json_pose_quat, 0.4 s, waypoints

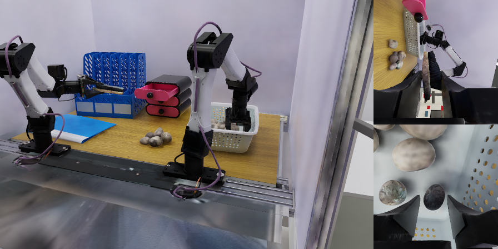R 300 -399 35, 32 7 -95, 20 -98 -1, 50. L 246 190 205, 57 -82 -2, 3 -1 100, 33. Camera -763 -522 493, 89 28 -36, 31 -95 0
{"right": {"position": [0.300, -0.399, 0.035], "rotation": [0.020, -0.981, -0.100, -0.163], "gripper": 0.050}, "left": {"position": [0.246, 0.190, 0.205], "rotation": [0.667, 0.681, 0.220, 0.205], "gripper": 0.033}}

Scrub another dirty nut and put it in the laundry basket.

{"right": {"position": [0.297, -0.385, 0.143], "rotation": [0.062, -0.969, -0.045, -0.234]}, "left": {"rotation": [0.668, 0.681, 0.221, 0.204], "gripper": 0.000}}
